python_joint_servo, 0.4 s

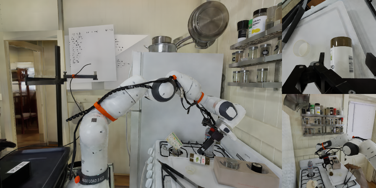R joints 6 48 -6 -69 10 75 41, 563 49 120, -65 8 -76, 53 76 -37, 72. Camera 64 -611 522, 22 97 -10, 98 -22 3
arm.servo_j([0.103, 0.831, -0.105, -1.203, 0.171, 1.314, 0.708])
arm.gripper.move(0.072)

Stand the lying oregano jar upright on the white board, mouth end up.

arm.servo_j([0.108, 0.778, -0.105, -1.356, 0.162, 1.435, 0.679])
arm.gripper.move(0.065)
